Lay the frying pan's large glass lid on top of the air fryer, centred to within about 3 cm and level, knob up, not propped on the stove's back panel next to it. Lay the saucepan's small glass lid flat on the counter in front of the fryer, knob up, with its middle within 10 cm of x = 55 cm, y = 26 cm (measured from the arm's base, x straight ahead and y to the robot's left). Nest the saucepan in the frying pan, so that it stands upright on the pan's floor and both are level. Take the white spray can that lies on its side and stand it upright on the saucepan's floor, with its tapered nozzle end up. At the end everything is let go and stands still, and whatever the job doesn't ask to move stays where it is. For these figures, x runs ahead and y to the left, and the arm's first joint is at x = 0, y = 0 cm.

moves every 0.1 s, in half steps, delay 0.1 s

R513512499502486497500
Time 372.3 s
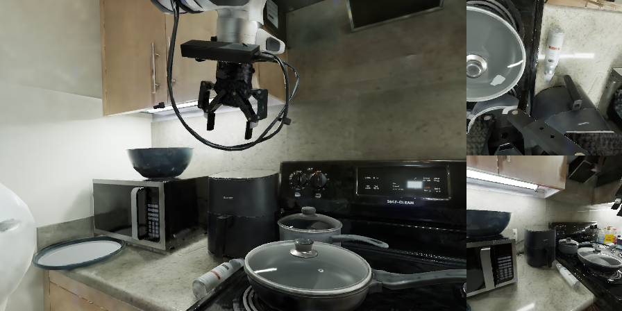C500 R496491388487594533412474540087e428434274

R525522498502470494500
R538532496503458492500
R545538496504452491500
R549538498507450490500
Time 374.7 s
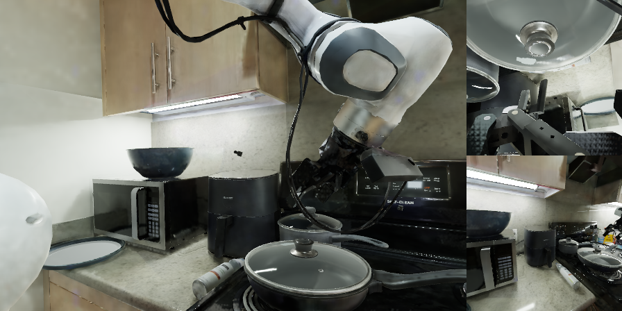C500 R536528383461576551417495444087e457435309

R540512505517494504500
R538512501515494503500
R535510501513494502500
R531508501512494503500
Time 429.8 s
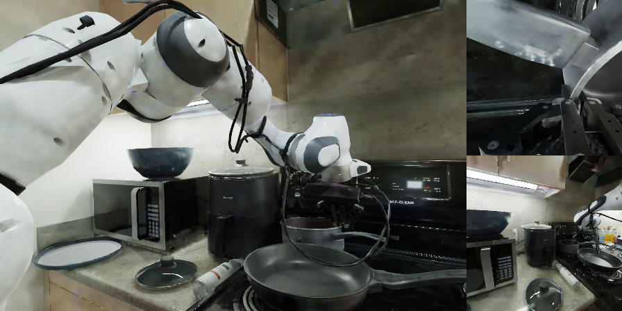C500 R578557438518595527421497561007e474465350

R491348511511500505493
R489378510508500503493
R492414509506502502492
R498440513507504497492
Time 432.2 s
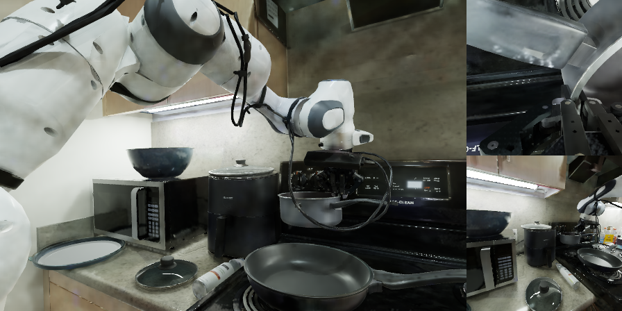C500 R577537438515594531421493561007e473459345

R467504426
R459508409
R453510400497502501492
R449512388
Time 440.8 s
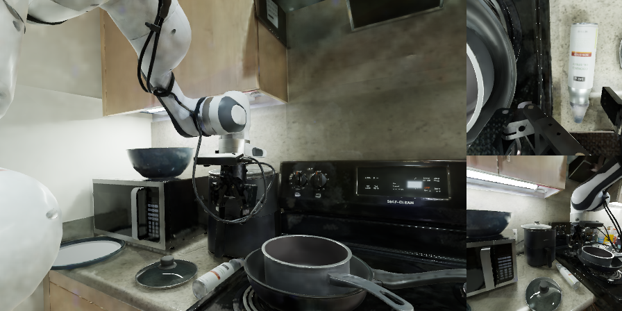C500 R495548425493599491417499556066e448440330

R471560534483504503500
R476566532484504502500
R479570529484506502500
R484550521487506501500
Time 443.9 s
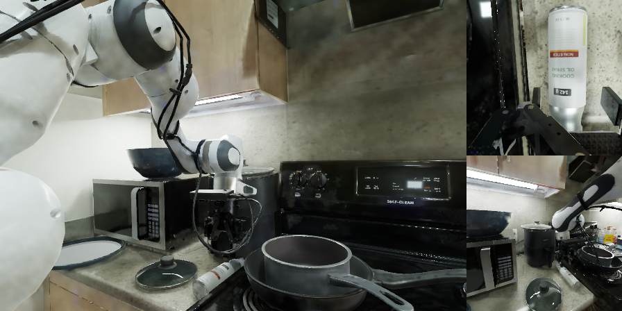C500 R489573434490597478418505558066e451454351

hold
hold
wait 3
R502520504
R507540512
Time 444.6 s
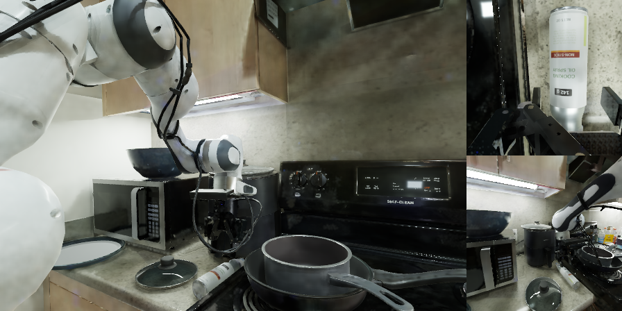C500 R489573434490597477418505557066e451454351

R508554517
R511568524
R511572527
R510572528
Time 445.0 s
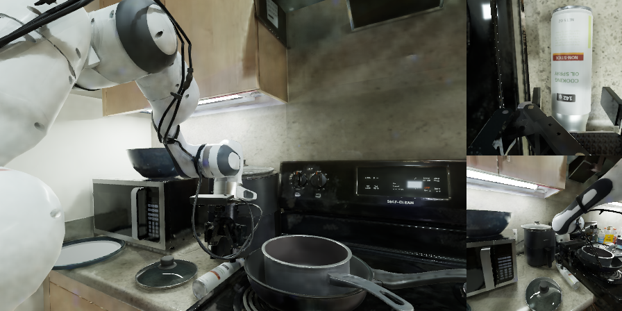C500 R489578433491597476418506557066e452456353

R509566527
R507558526
R507544526504500501495
R507530526504500501495
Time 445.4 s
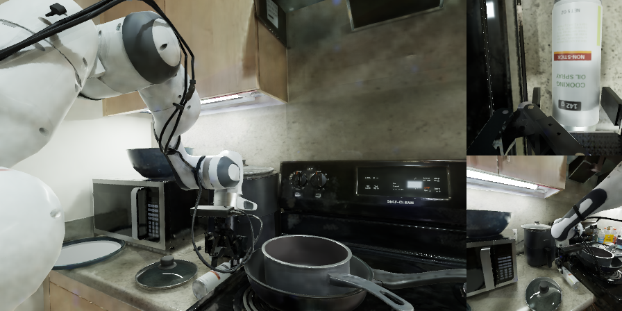C500 R489585433491596475418507557066e452459355

R506520528506500502495
R507516529
R509516527
R507516526
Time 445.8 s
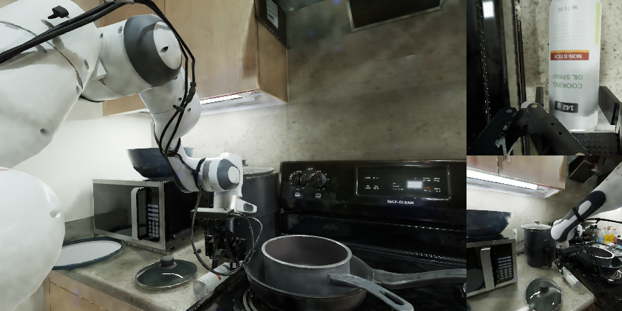C500 R489586433492597476418507557060e453460356

R506516520
R503514517
R501508510
R501502506
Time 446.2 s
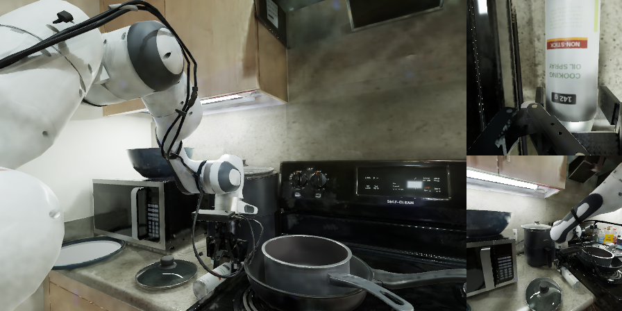C500 R490588436491597477419506558060e453461357

R499498502501498503460
R498496499499498502460
R498498496499498502460
R497500493499498502460
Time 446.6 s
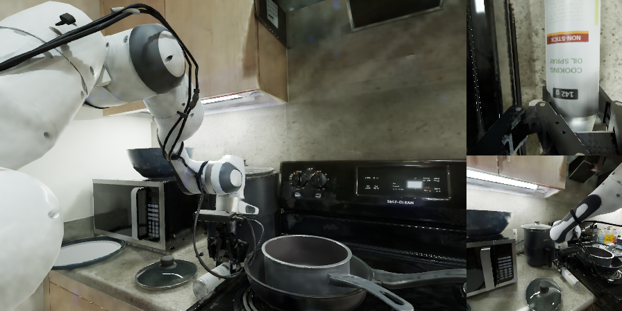C500 R490588437491597478418505557047e454462358

R497500493497500501460
R497500493497500501460
R497500493
R497500493
R497500493
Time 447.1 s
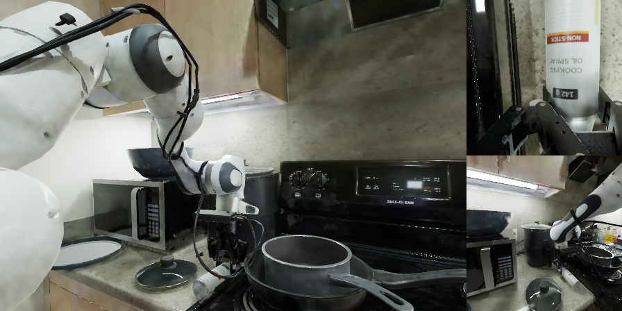C500 R490588437491597478418505557047e454462358

R498500496
R497480493
R495460492
R495440492
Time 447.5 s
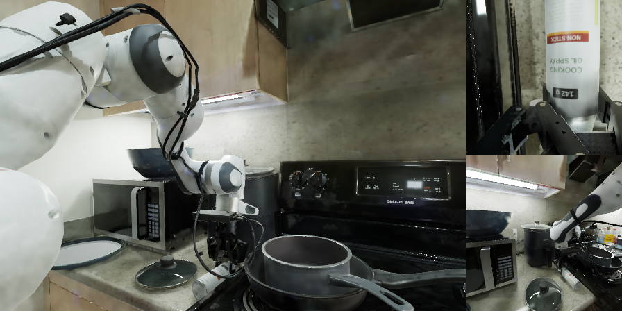C500 R490588436490597477418505557047e453462357

R495422492
R497408491
R496406488
R499428487
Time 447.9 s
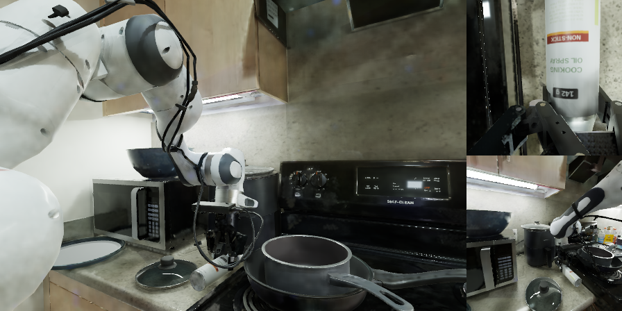C500 R489581435489597476418504557047e453459355

R500452486
R502472487
R503484485
R504486486
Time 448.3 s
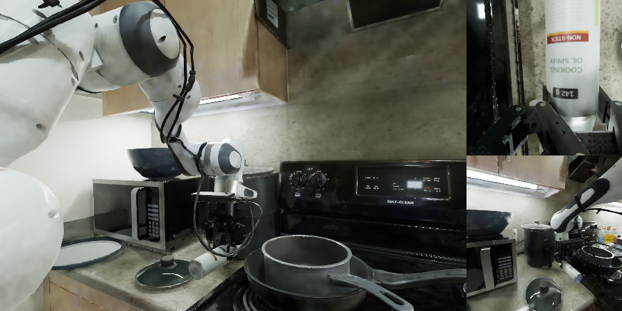C500 R488575435488597477418503557047e452456353

R503484488
R504482491
R504484493
R502490497
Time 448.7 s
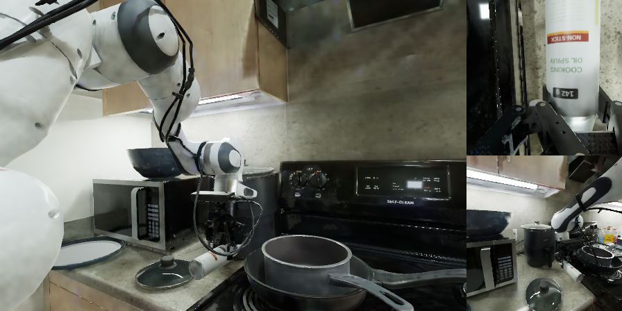C500 R489573434489597477418505556047e452455352

hold
hold
R502506504
R502506504
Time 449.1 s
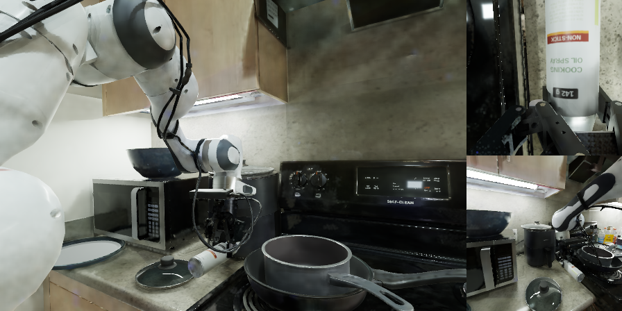C500 R488572433490597476418506557047e451454351

R504504505
R504504505
R502504504
R502504504
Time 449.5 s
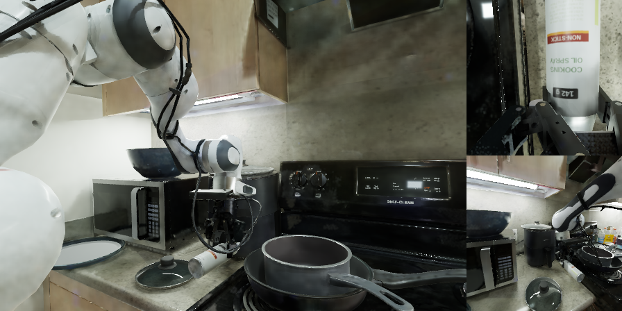C500 R489573433491597477418506557047e451454351

R501504503
R501504503
R505474496505510489490
R510444488511522479490
R513416477514528468490
R506394466515532467490
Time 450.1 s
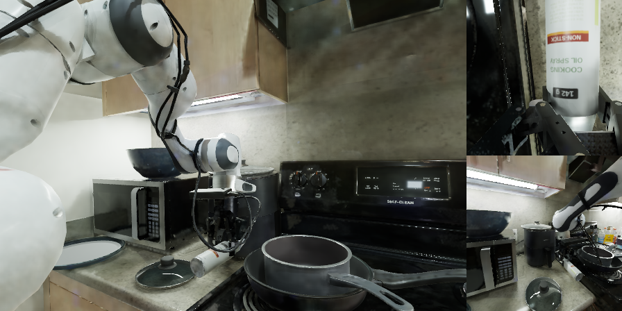C500 R492569434498598481424511564047e449451347

R501384458513532465490
R501386455513532465490
R503392454511532464490
R506396454510532463490
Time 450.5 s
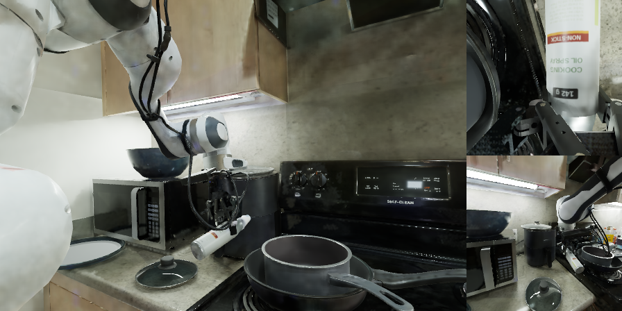C500 R494554431513598485436520575047e445443338

R508400455509530465490
R509402453507528464490
R516410450506528466490
R521414449506526466490
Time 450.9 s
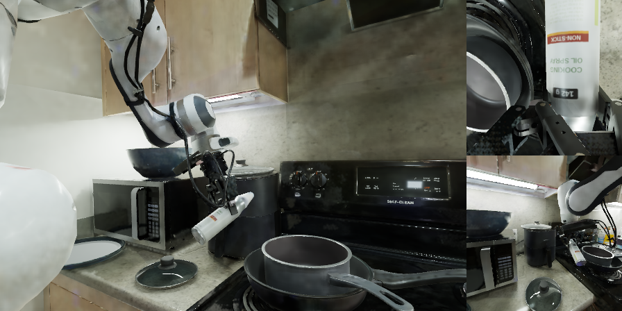C500 R496540427531594487453527584047e442438328

R531426446507526467490
R536434445510524466490
R546446441515522467490
R549456439517520466490
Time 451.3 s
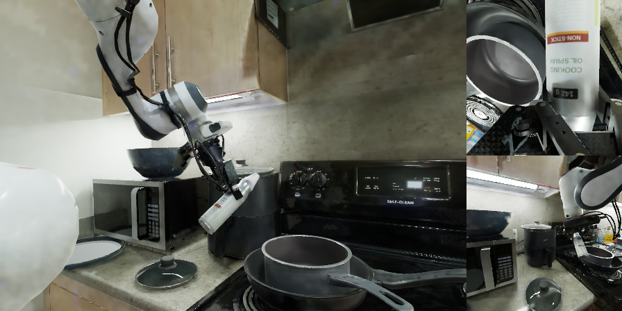C500 R503529422549586488472529591047e441434319

R555464438520518465490
R557468442520518465490
R559472443521518464490
R562472445521518464490
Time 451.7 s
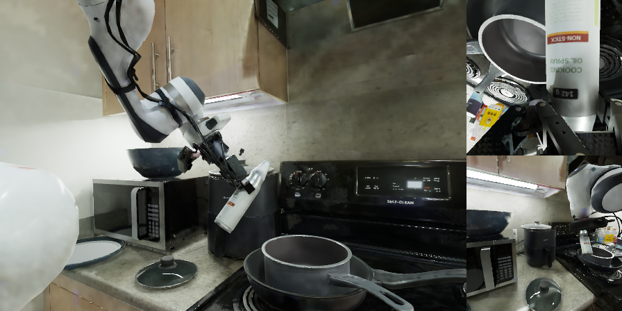C500 R512524414564576489487525596047e442433312

R564474446522518462490
R567472446521518461490
R567472446519518460490
R567470446516520458490
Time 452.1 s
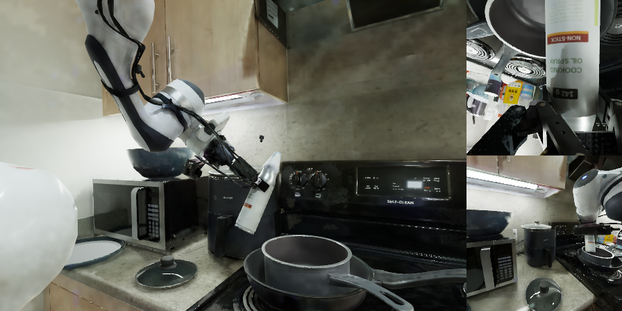C500 R522521408578562490500516599047e442432309

R568466444514524457490
R569464442511526454490
R566470447507526457490
R562478452506524458490
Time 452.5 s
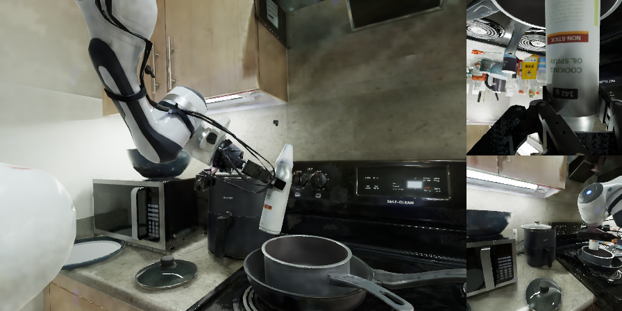C500 R531518400588545485513506599047e442432309

R554496461502522463490
R550510468500520467490
R540528476499518473490
R534542481498516477490
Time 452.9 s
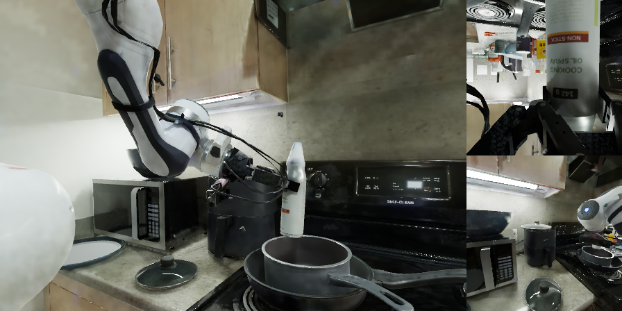C500 R537520395592532479522501597047e443433314

R527558489497512483490
R520568494496508488490
R517570497497506491490
R514564500495504492490
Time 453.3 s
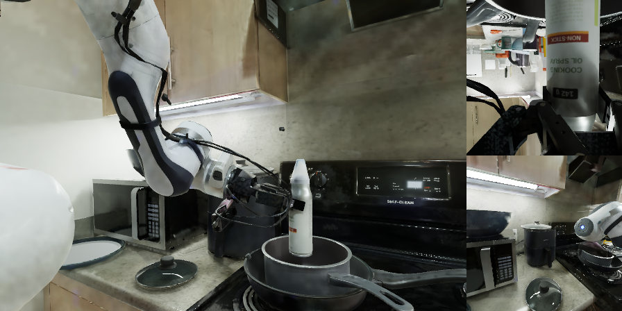C500 R539531393593527475526499597047e444436323

R515550503496504495490
R516540505
R516532508
R518526509
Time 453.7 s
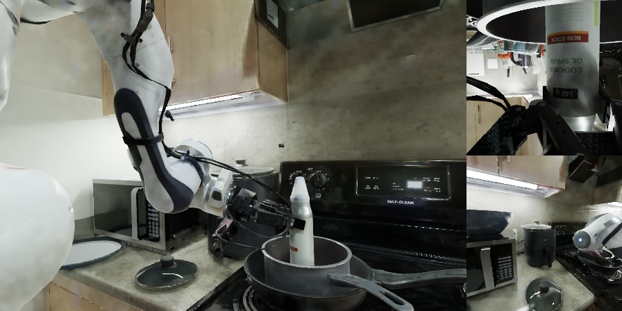C500 R539539392593525474527500596047e444439330

R518520509
R516512508
R516512508
R516512508
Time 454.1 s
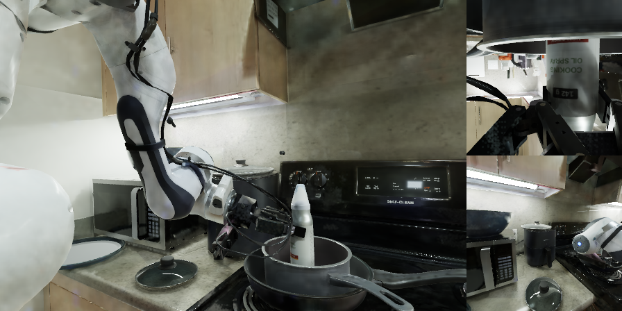C500 R539543392593525474527500596047e444440332

R516514508
R516516508
R516510508
R516504508
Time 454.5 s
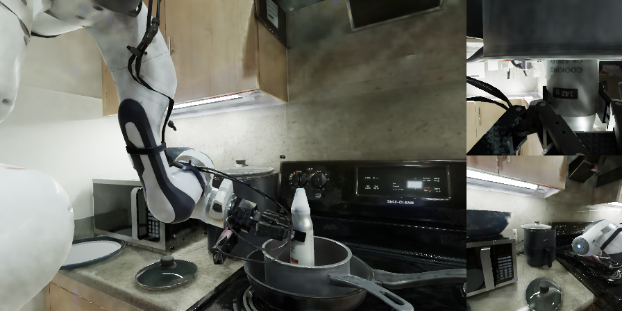C500 R539545392593525474527500596047e444441334

R516500508
R516498508
R514498504
R509498504
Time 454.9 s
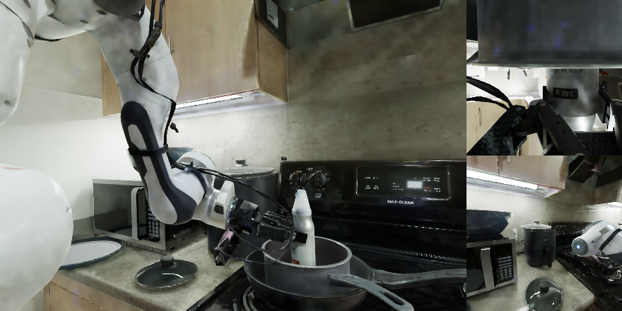C500 R540545393593525474527499596047e445441335

R503498502
hold
hold
R498496496
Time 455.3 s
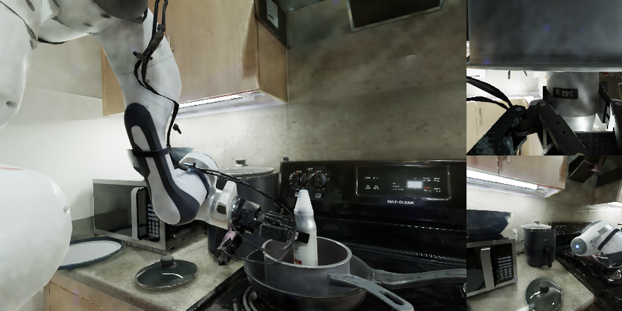C500 R541546394593525474528499596047e446442336

R498496496
R498496496
R498496496
R498496496
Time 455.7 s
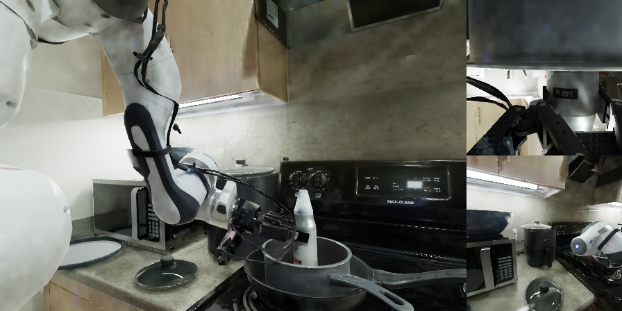C500 R541546394593525474527500596047e446442336

R498498496
R498498496
hold
R497500498500500500540
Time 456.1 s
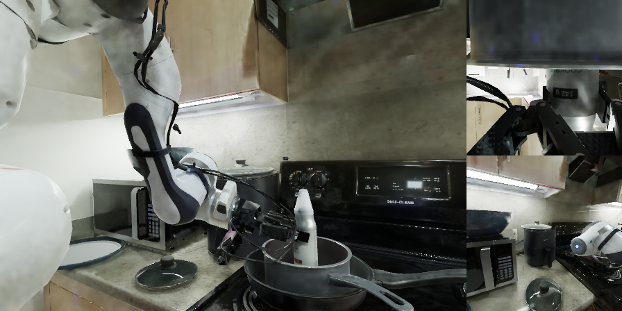C500 R541545394593524473528500596047e446442336

R497500498500500500540
R498500499500500500540
R498500499502500501532
R498502499502498501523
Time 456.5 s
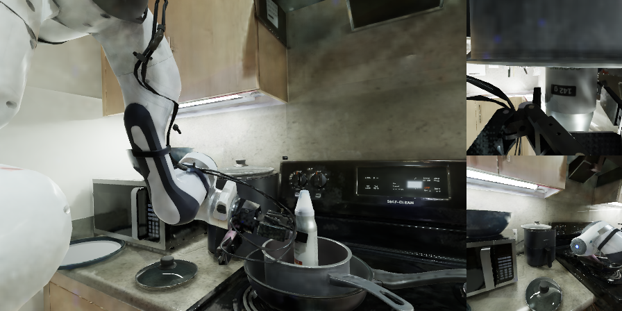C500 R541545393593524473528501596069e446442336

R498502499502498501513
hold
hold
hold
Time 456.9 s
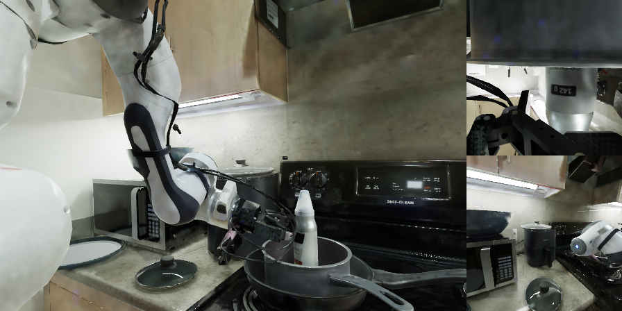C500 R541545393593524473528501596087e446442336

hold
hold
hold
hold
hold
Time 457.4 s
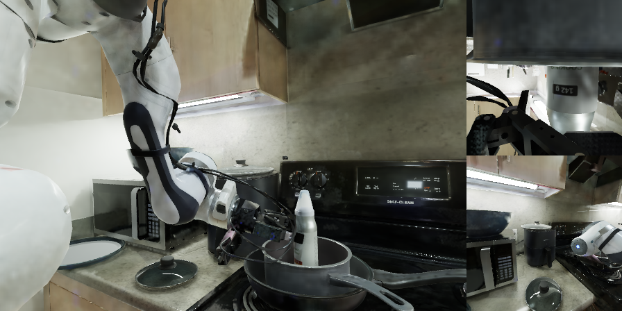C500 R541545393593524474527501596087e445442335

R476494508
R452488514
R431482517
R418476516
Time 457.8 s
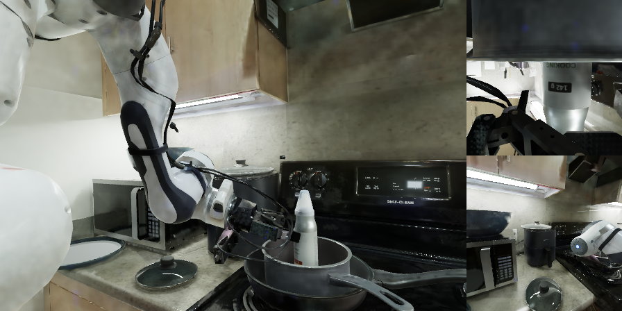C500 R538545395594525476525500597087e445441335

R416466512498506499500
R418460509498508499500
R420450505497508501500
R423442505494508501500
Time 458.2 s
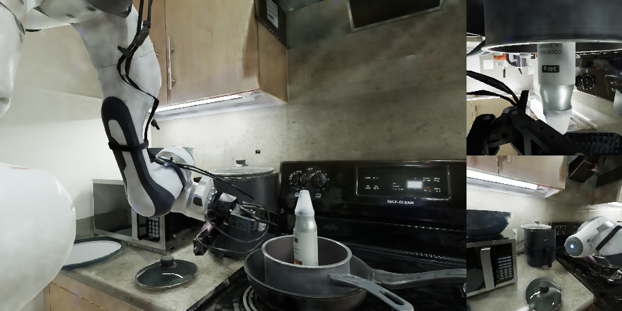C500 R524540400594525477524498597087e441439331

R425430506494506501500
R426422507494506501500
R447442501494506501500
R469464496493508503500
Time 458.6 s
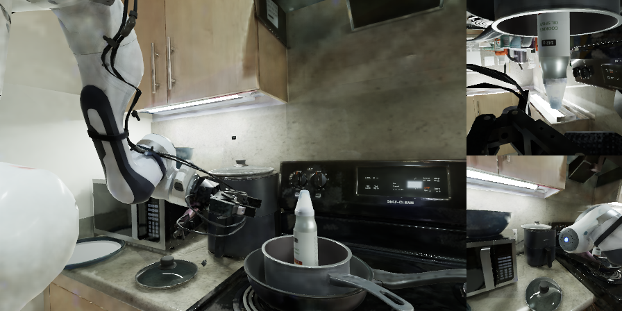C500 R514530402594524478524497597087e438437327

R487486491493508503500
R495496490493508503500
R495500492493508503500
R495500492493508503500
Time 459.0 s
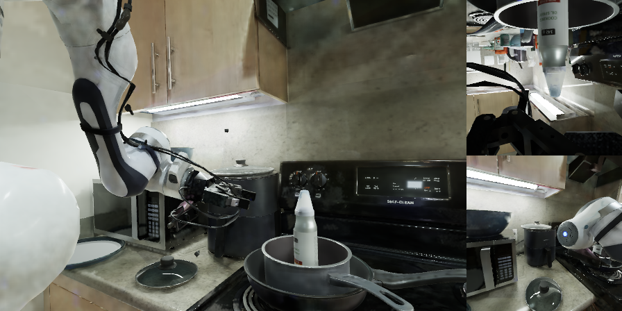C500 R513528402594525477525497597087e438436325

R496500495494506501500
hold
R497500505
R498502506
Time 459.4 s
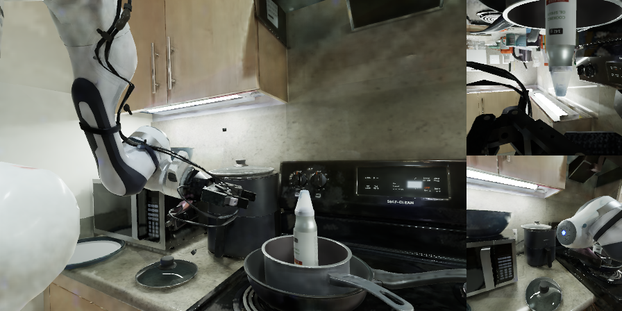C500 R512527401593525474527500596087e438436325

R501504506
R502504504
R503504502
hold
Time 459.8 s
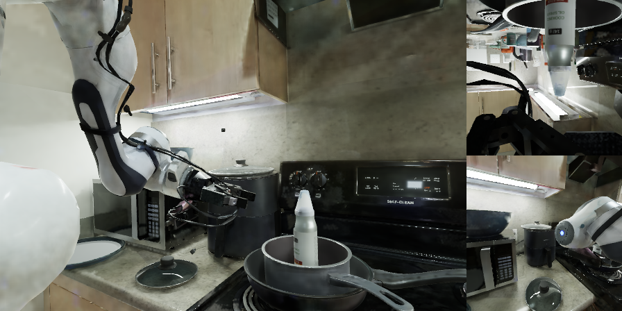C500 R512528401593525474527500596087e437436326

hold
hold
hold
hold
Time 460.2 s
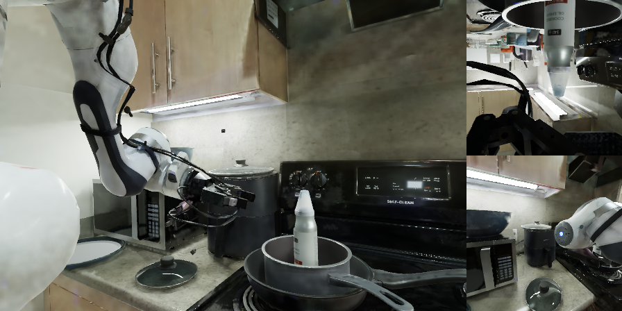C500 R512528402593524474527500596087e437437326

hold
hold
hold
hold
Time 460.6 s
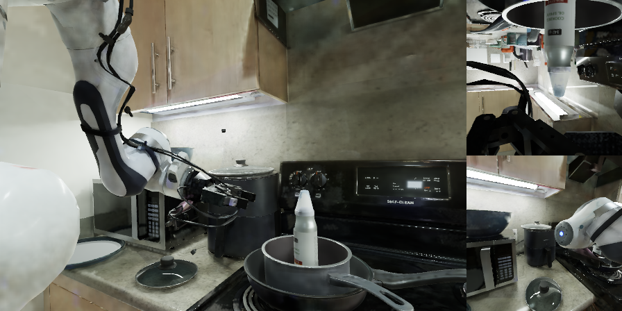C500 R512528401593524473527500596087e437437326

hold
hold
hold
hold
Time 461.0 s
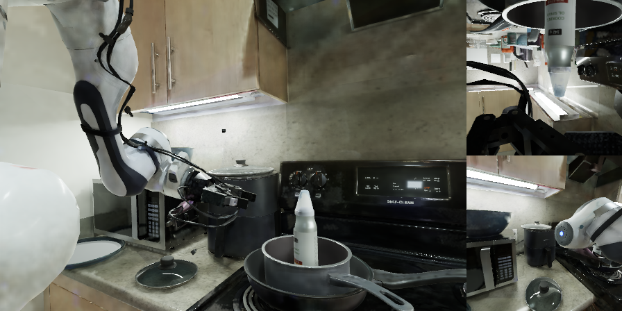C500 R513528401593524473527500596087e437437326

hold
hold
hold
hold
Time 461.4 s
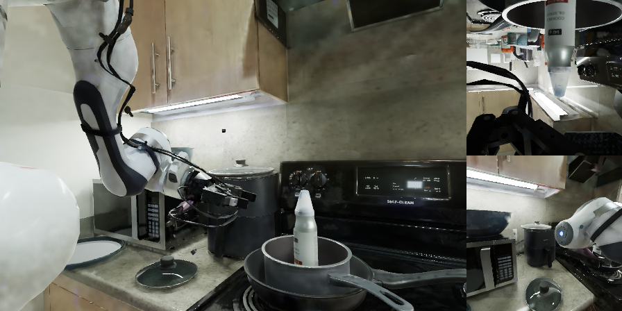C500 R513528401593524473527500596087e437437326

done
